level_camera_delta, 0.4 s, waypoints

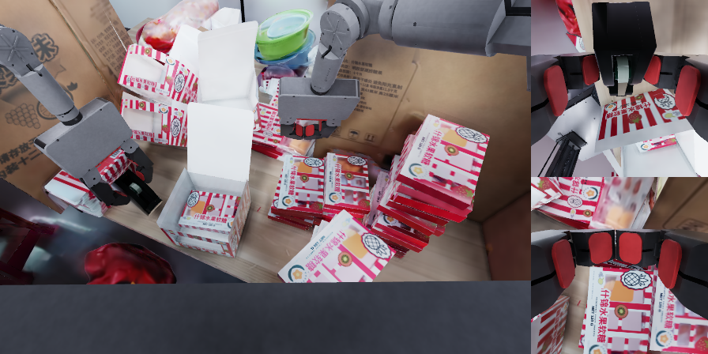R 118 594 584, 2 92 40, 100 0 -7, 1. L -422 667 429, 4 100 0, 56 -3 83, 47. Base. Head 0 54. Camera 801, -1 82 58, 100 1 0

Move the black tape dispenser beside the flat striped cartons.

R500500500500500500499 L502521497500499500490 B500500500 E500500
